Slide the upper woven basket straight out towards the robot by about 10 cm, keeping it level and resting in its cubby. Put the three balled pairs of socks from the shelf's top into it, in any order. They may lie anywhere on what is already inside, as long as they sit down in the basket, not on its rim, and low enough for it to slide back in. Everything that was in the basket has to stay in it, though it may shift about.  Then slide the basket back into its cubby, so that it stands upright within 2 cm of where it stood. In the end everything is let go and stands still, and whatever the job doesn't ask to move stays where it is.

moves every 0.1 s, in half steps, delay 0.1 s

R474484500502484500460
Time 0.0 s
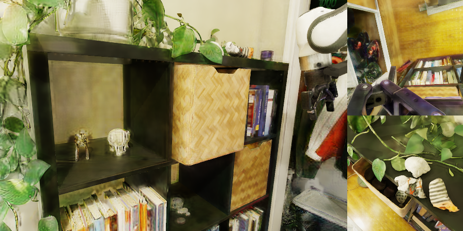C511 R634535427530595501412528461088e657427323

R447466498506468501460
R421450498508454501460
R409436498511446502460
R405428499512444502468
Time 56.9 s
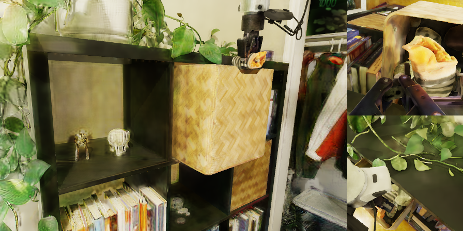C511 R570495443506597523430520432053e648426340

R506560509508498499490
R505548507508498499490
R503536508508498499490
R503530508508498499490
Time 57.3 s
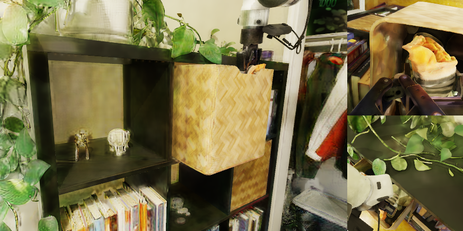C511 R570505443506597523429520432053e648426341

R504524510508498499490
R504522510508498499490
R502522510508498499490
R502522510508498497490
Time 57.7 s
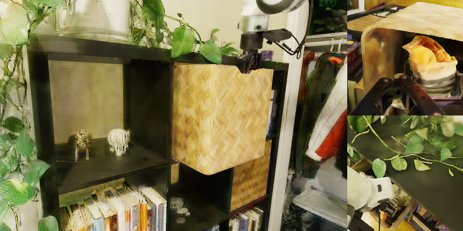C511 R570509443506597523429520432053e648426341

R502520510508498497490
R502514510508498499518
R500508512508498499518
R502504512506496499518
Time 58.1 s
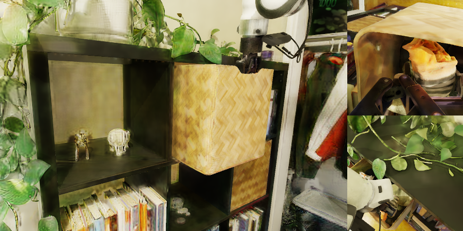C511 R570511443506597523429521433055e647426341

R502502510506496499512
R502502510506496499500
R502502510506496499500
R501502508506498497500
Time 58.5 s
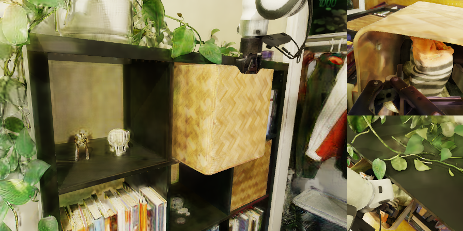C511 R570511443506597524429521432071e647426341

R503502504
hold
hold
hold
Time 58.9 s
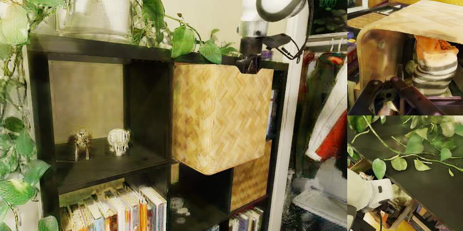C511 R571512444507596526430524432071e647426341

hold
hold
hold
hold
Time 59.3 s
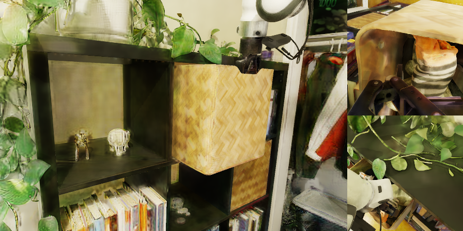C511 R570512444507596526430524432071e647426341

hold
R500450500
R500404500
R499362496501500504517
R498338488499500508517
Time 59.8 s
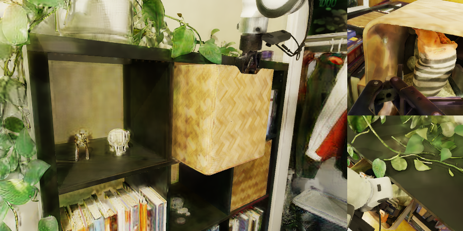C511 R570506445507596528429524433072e648426340

R497366458500500512515
R497402432499500516506
R496434412497500517500
R502464394497500517500
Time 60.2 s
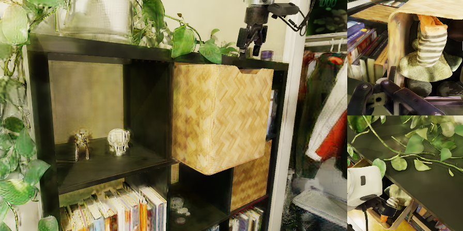C511 R570487442501595531427522436088e653426334

R506490386497502519500
R512508381497504519500
R511516403499504516500
R508530408501504518500
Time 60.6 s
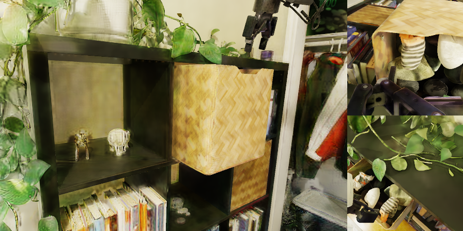C511 R570483428495595532424517437088e661428325

R502542411501502520500
R499552403501502522500
R500544423499502518500
R499560441501502518500
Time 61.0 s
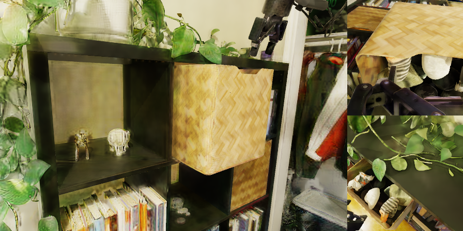C511 R570489417489593534422513439088e668430317

R494576460501504520500
R489598469501504522500
R490584475499502518500
R487584480499502516500
